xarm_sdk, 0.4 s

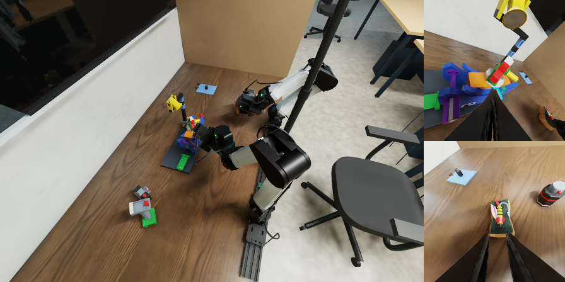R 194 -331 63, 43 -66 -62, -88 -45 -13, 28. L 337 2 147, 82 -52 -25, -35 -79 50, 0. Camera 117 508 782, 19 -59 -79, -95 -31 0
right.set_servo_cartesian([194.2, -330.6, 62.8, -168.0, -50.9, -72.4])
right.set_gripper_position(244)
left.set_servo_cartesian([337.3, 1.7, 146.8, 116.6, -56.3, 34.9])
left.set_gripper_position(0)

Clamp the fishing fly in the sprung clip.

right.set_servo_cartesian([190.8, -335.5, 61.0, -170.9, -52.6, -70.2])
right.set_gripper_position(252)
left.set_servo_cartesian([337.3, 1.6, 146.9, 116.6, -56.3, 34.9])
